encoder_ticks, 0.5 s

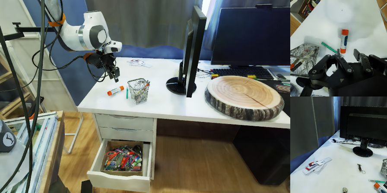R joints 56 27 -4 -130 -10 166 36, 352 446 95, 15 8 -99, -46 89 0, 48. Camera 311 -322 500, 23 78 -58, 96 -29 0
2684,2360,2001,568,1930,3939,2460,48

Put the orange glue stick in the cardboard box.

2706,2420,1981,581,1924,3986,2485,48
